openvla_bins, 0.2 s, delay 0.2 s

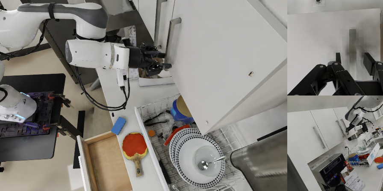R 85 -130 692, 92 1 38, -17 -88 44, 44. Camera 1120, 0 -46 -89

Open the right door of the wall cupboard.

128 128 128 128 128 128 3
